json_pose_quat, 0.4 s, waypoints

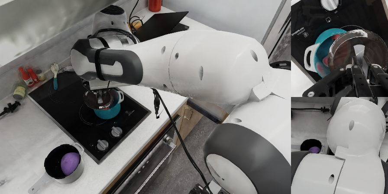R 680 -67 135, 15 20 -97, 48 84 25, 12. Camera 232 193 767, 39 -46 -80, -76 -65 0
{"arm": {"position": [0.680, -0.067, 0.135], "rotation": [0.048, 0.255, 0.958, 0.119], "gripper": 0.012}}

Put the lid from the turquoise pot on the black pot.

{"arm": {"position": [0.626, 0.097, 0.137], "rotation": [0.007, 0.265, 0.964, 0.027], "gripper": 0.000}}
